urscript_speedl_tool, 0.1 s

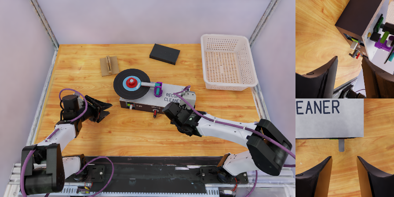R 155 900 416, 12 70 71, 98 1 -18, 42. L -189 880 452, 49 54 69, 33 -84 42, 42. Camera 974, 0 87 50, 100 0 0

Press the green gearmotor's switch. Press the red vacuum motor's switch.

halt
